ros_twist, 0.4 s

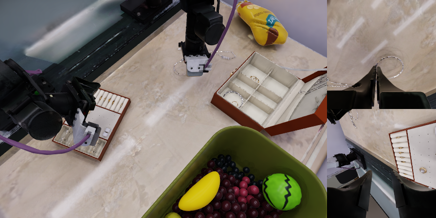R 211 -154 125, 20 74 -64, -5 -64 -76, 39. L 313 146 38, 22 -23 -95, -71 -70 1, 2. Camera 543 -255 622, -30 34 -89, 75 66 0

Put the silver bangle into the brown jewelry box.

right_twist: {linear: {x: 0.000, y: 0.000, z: 0.000}, angular: {x: 0.00, y: 0.00, z: 0.00}}
right_gripper: {position: 0.040}
left_twist: {linear: {x: 0.052, y: 0.076, z: 0.098}, angular: {x: 0.15, y: -0.19, z: 0.02}}
left_gripper: {position: 0.000}
